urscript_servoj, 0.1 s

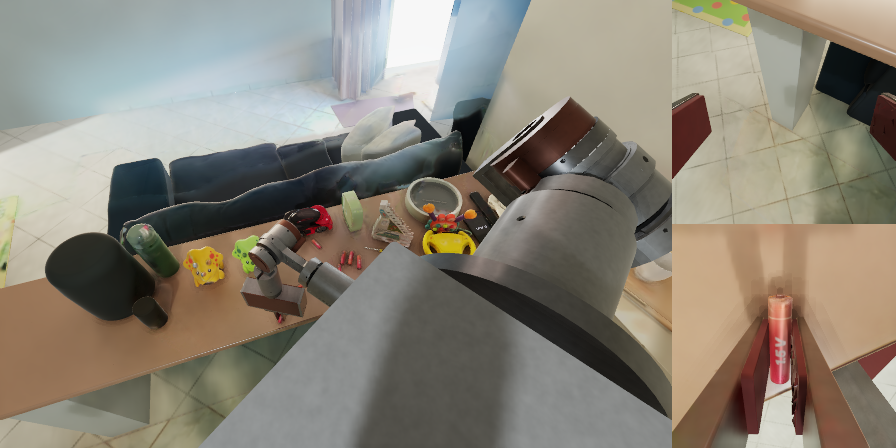R joints 112 -96 -96 -74 -4 96 68, 394 -222 13, 0 -1 -100, -88 -48 0, 9. L joints -80 -89 102 -102 15 46 -18, 546 424 76, 74 1 -68, 1 -100 0, 84. Torso joints 364. Base. Head -49 52. Camera 41 -49 882, 41 -47 -78, -75 -66 0
servoj([1.9565, -1.6761, -1.6708, -1.2866, -0.0696, 1.6820, 1.1908]) # right
rq_move(226) # right
servoj([-1.3982, -1.5595, 1.7880, -1.7736, 0.2544, 0.7992, -0.3107]) # left
rq_move(0) # left
set_torso([0.364])
set_base([0.000, 0.000, 0.0000])
set_head([-0.8502, 0.8997])

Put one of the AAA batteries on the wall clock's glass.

servoj([1.9558, -1.6744, -1.6708, -1.3212, -0.0696, 1.7169, 1.1908]) # right
rq_move(255) # right
set_base([0.000, 0.000, -0.0005])
set_head([-0.8486, 0.9003])
